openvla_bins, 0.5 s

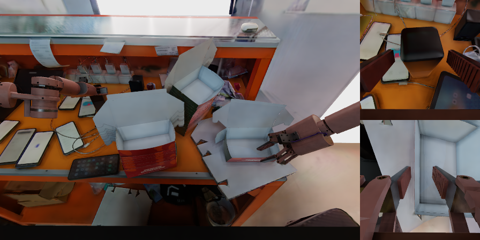R 284 116 582, -45 49 74, -2 -84 55, 36. L -377 -117 767, -10 -6 99, 99 -11 9, 81. Base. Head 0 46. Camera 575, 0 -70 -72

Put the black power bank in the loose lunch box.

126 130 130 128 128 128 112 127 128 134 128 128 128 255 128 128 128 128 128
